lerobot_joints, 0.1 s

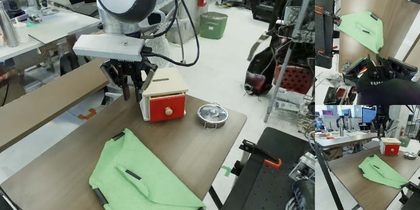R joints -4 25 9 -108 -8 129 80, 616 50 186, -6 -3 -100, 93 35 -7, 29. Camera 255 402 528, 50 -63 -60, -78 -62 0
{"j1.pos": -3.5, "j2.pos": 25.0, "j3.pos": 9.2, "j4.pos": -107.7, "j5.pos": -8.4, "j6.pos": 129.3, "j7.pos": 79.8, "grip.pos": 33}

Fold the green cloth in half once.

{"j1.pos": -1.2, "j2.pos": 33.4, "j3.pos": 7.2, "j4.pos": -100.0, "j5.pos": -8.4, "j6.pos": 131.2, "j7.pos": 89.6, "grip.pos": 33}
